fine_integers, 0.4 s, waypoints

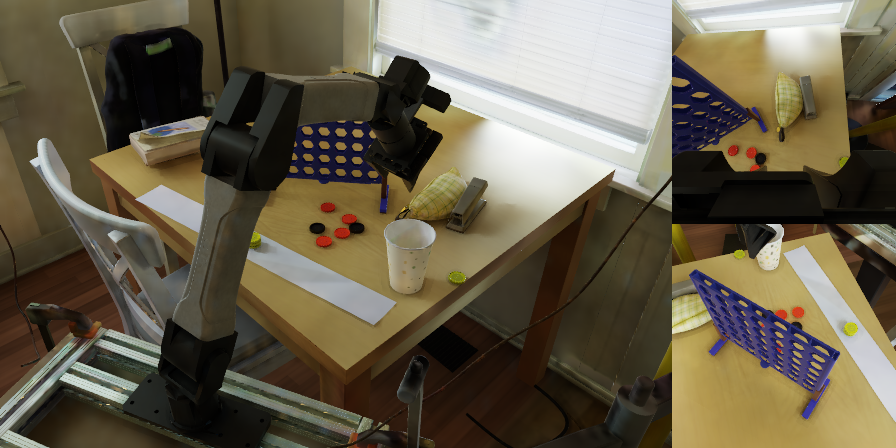R 496 -128 155, 65 -9 -76, -28 -95 -13, 53. Camera -405 -364 726, 75 30 -59, 37 -93 0
49609,-12834,15489,-28823,4885,-10912,5321

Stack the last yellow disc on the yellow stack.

49706,-21136,11954,-29516,8755,-7494,5305
